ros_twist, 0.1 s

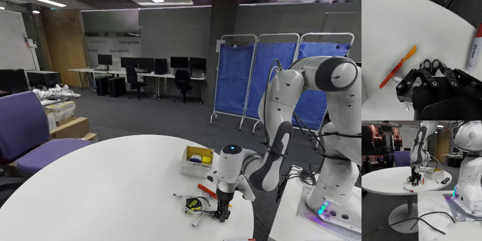R 348 314 10, 1 0 -100, -64 77 0, 50. Camera 147 882 681, 58 -73 -37, -77 -63 4

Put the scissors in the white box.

twist: {linear: {x: 0.001, y: 0.001, z: 0.128}, angular: {x: 0.00, y: 0.00, z: 0.00}}
gripper: {position: 0.009}
